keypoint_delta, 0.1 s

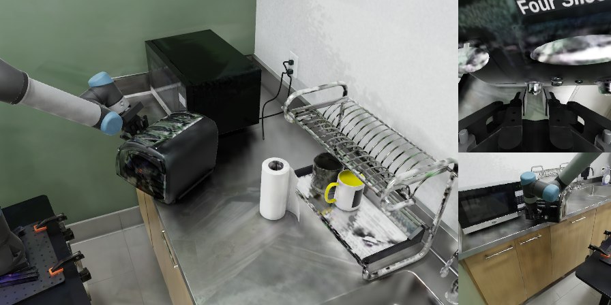R -326 948 1337, 46 89 -6, -57 24 -79, 23. Camera 1009, 0 60 80, 100 0 0

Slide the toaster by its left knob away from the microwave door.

R507502494486506478512495514
